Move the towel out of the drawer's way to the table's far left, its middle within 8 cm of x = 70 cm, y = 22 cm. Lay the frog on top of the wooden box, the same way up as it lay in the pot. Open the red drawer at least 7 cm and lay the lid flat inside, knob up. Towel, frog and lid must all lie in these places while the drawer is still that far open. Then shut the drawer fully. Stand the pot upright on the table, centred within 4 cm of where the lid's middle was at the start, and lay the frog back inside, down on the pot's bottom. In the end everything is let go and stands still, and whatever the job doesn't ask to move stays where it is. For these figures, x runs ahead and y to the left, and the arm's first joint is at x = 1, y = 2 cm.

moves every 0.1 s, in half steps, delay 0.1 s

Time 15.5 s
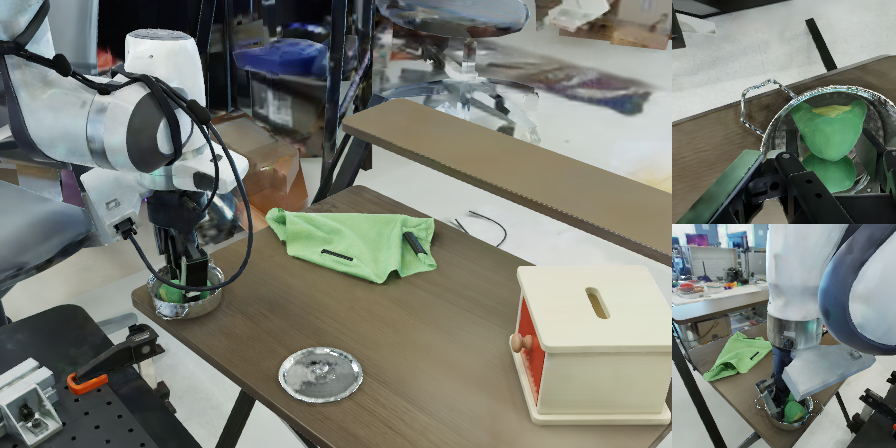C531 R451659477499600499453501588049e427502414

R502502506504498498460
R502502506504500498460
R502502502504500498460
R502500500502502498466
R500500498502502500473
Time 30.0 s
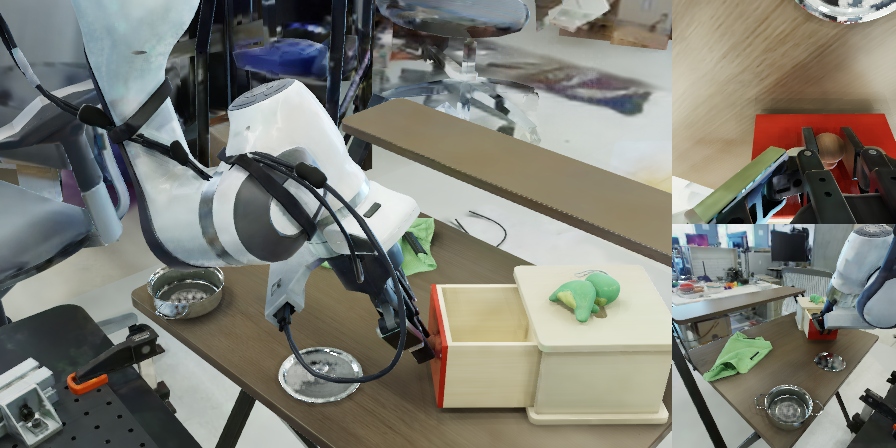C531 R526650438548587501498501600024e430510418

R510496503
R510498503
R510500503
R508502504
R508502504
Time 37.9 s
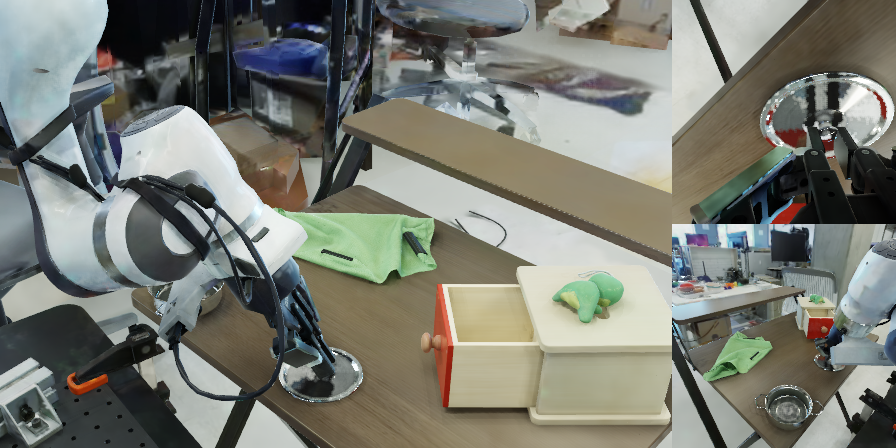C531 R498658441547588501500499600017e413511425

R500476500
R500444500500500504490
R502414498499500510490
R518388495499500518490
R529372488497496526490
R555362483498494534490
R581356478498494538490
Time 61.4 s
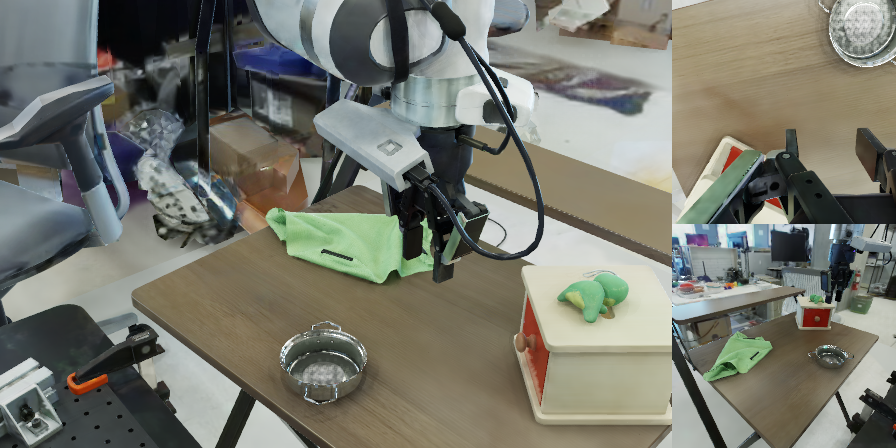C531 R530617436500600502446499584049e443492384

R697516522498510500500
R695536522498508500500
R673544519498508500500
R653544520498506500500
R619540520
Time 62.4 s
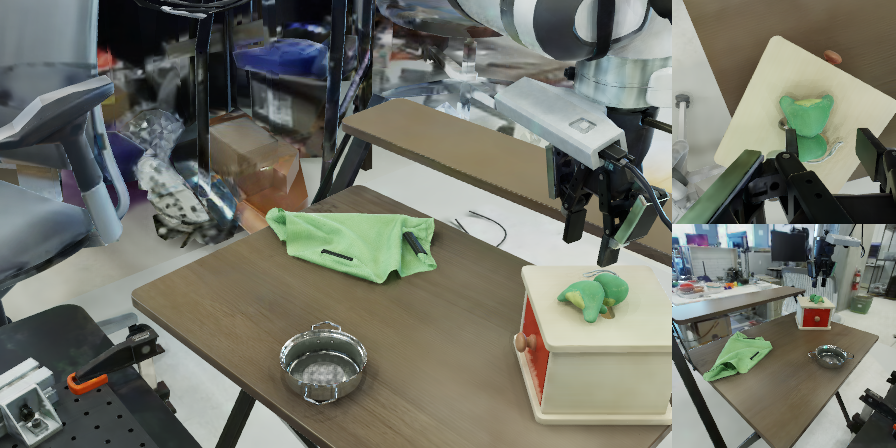C531 R567616438499600502452498588049e463516389

R520522509
R518524507
R518522507
R514514505
R512504503
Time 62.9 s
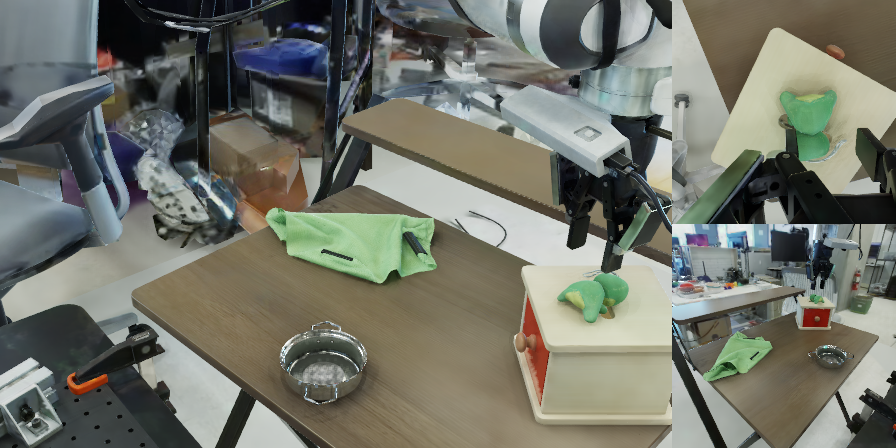C531 R569620439499600501452498588049e464519390

R506496502
R502492502
R498494500
R496496498
R496500496
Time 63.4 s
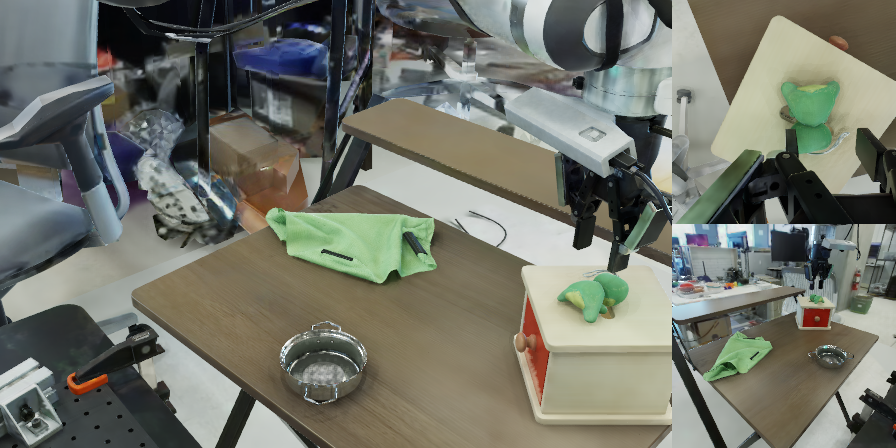C531 R570619440500600501451499587049e465521390

R496500496
R496500496
R494500498
R494500498
R494500498
R494500498
R496500498
R496498498
R498496498
R498496500
R498496500
R502510498
R508524494
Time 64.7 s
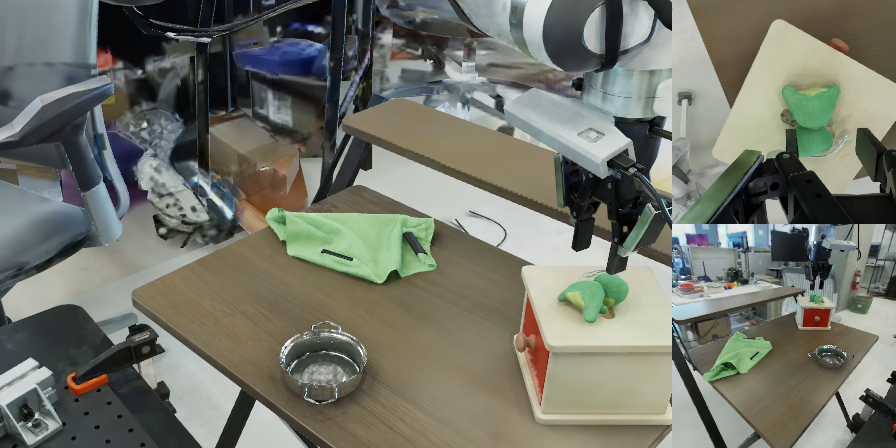C531 R570620439500600500452499588049e465521390

R512544493
R516562495500498498500
R518568499
R520568503
R520556505
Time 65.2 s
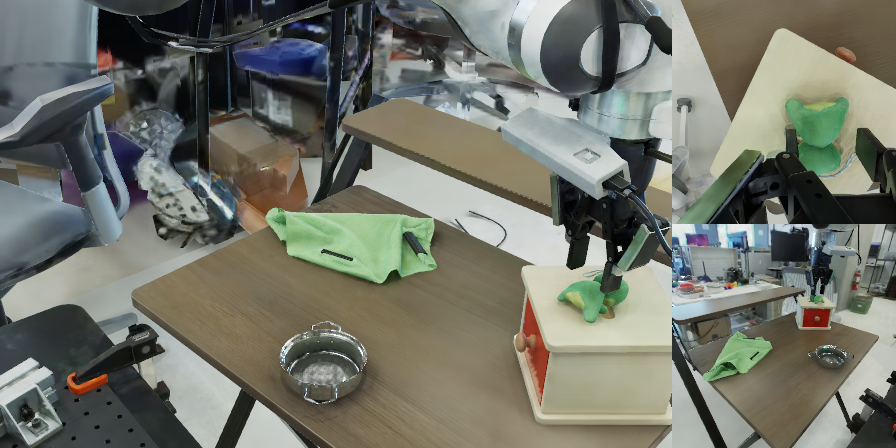C531 R569626438498600500452500588049e466522390

R522542505
R522530505
R522522505504496496500
R522518505
R522516505
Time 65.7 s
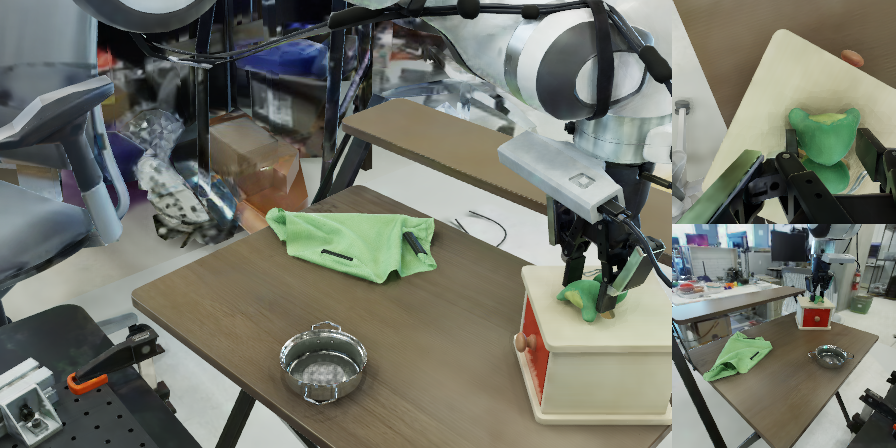C531 R568631437498600499452500588049e467525391

R522516507504496496500
R520516507502496496500
R518516507502496496460
R516510507502496498460
R512506505502498498460
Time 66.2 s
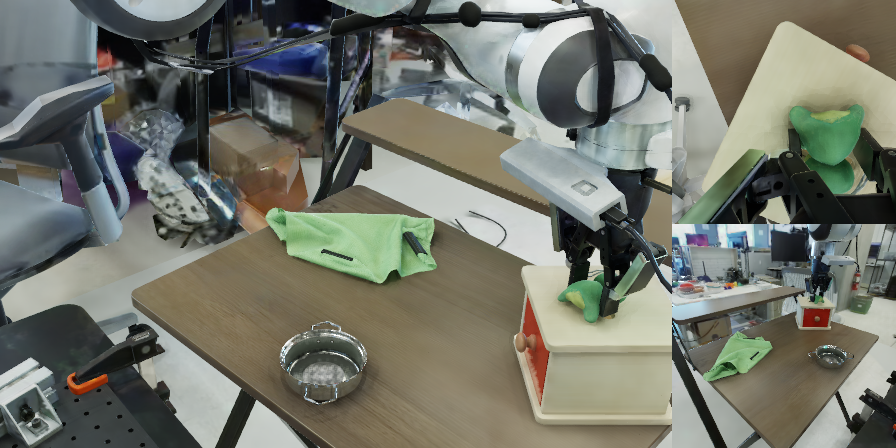C531 R570633438500600500452500587035e467526391

R508500504502498500466
R502502502500500500473
R498502502500500502473
R496500502500500502473
R494502500
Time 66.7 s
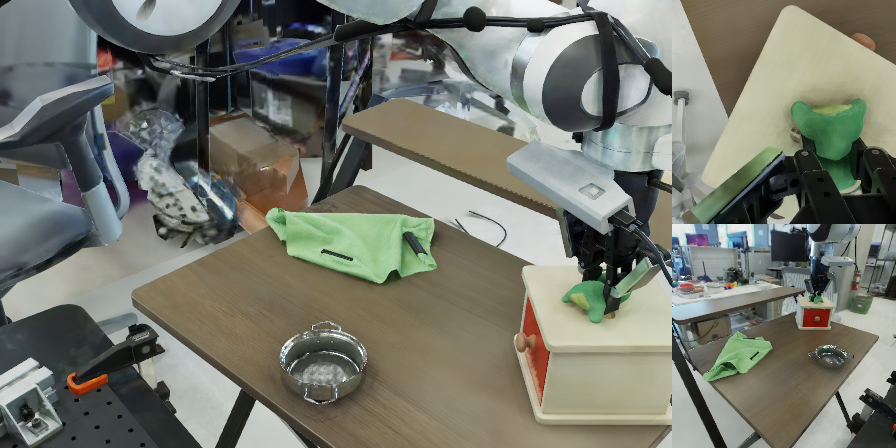C531 R572633438501600501451500587028e468528391

R494502500
R494500500
R494500500
R494500500
R494500498
R494500498
R496500498
R496488498
R496476498
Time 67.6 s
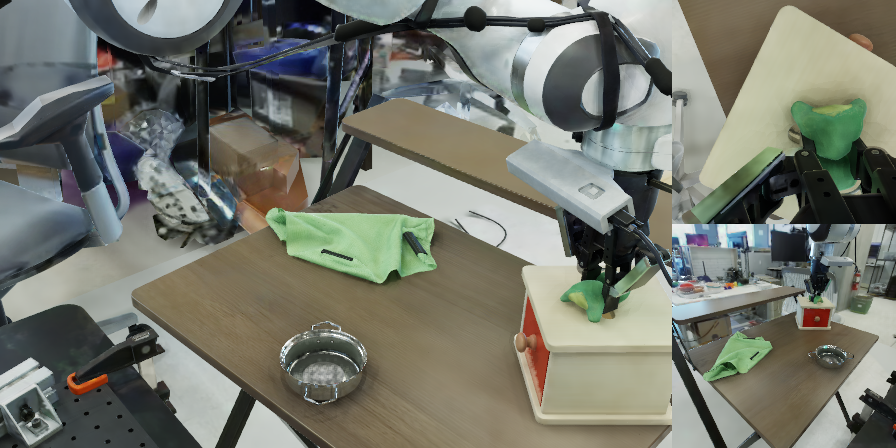C531 R572633439500600501451499587027e468528391

R488452499
R482430499
R448430499
R412438497
R361458493
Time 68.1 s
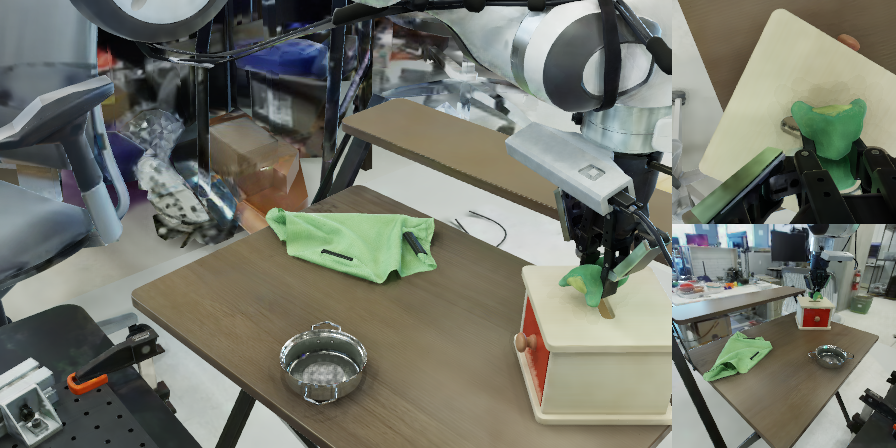C531 R569627440499600502450498587027e465522391

R327472491
R305486488498504496490
R293494483498506496490
R290510475498506494490
R296522471498506494490
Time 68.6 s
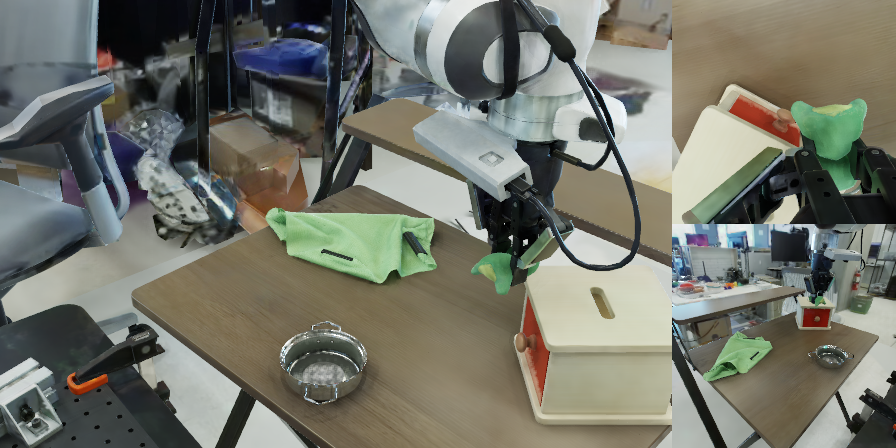C531 R540628444497600501449497586027e454505391

R304538468498506492490
R314548470498506492490
R330550471498506492490
R344548474500504492490
R378542474500504492490
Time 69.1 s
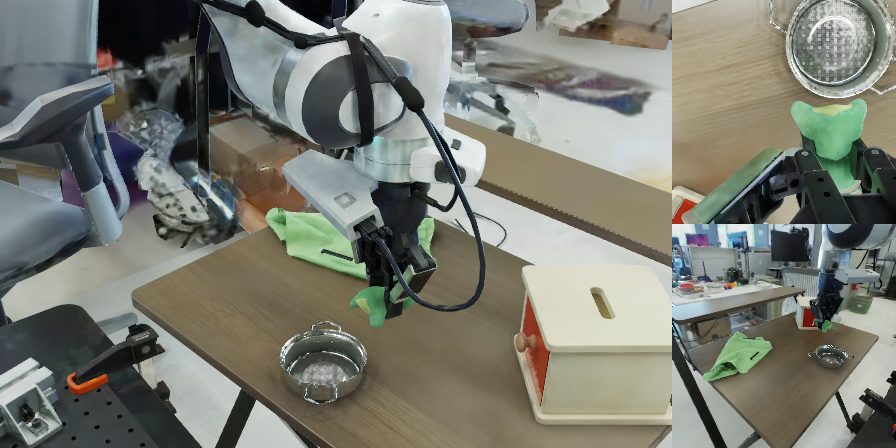C531 R511640444496600500449498586027e445496391

R407538477500504492490
R443524477502506492490
R471516481502506492490
R489506485502504492490
R497500486502504492490
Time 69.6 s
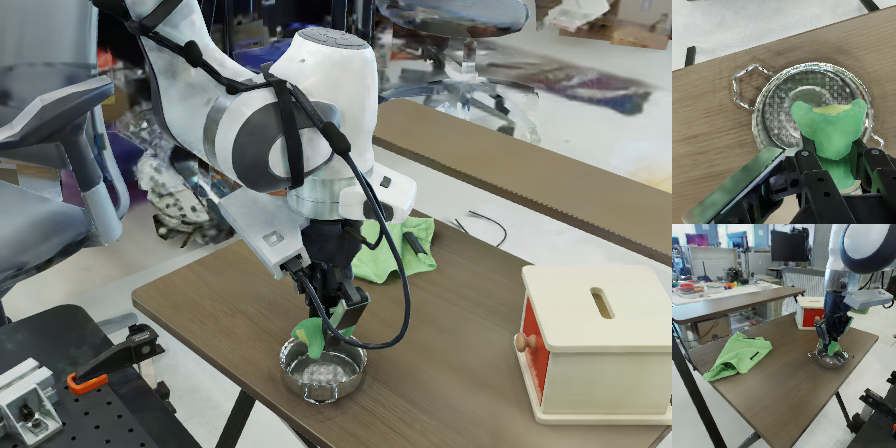C531 R497649442496600500449498586027e442495393

R499496488502504492490
R497492488500504492490
R497492488500504492490
R497492488500504492490
R497492488500504494490
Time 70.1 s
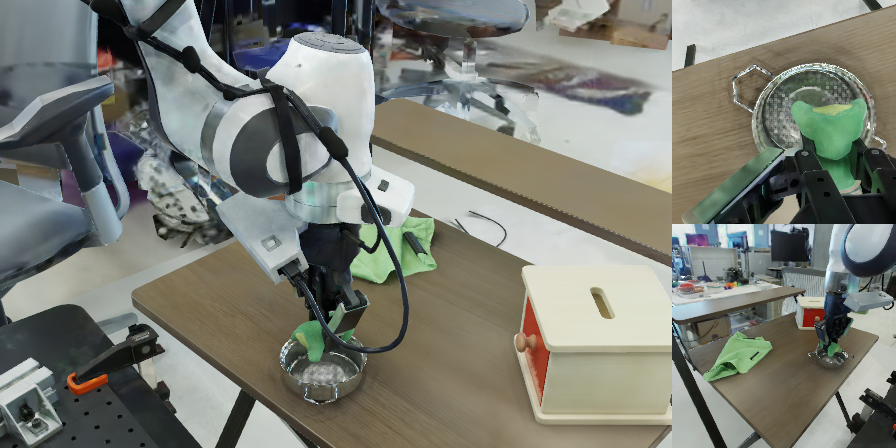C531 R497650442498600501450499587027e442496394

R497490488
R498488492
R498486494
R500488498
R500494498
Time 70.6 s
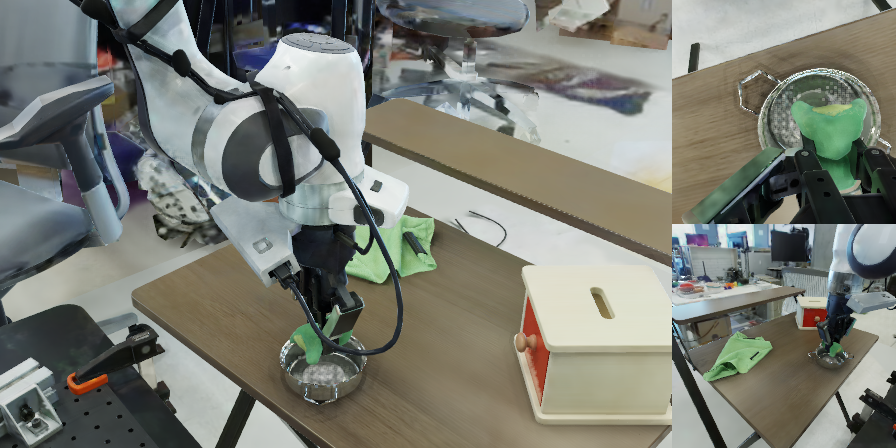C531 R497648441500600501451500587027e441495393

hold
hold
R500504500
R500504502
R500504502
R500504502
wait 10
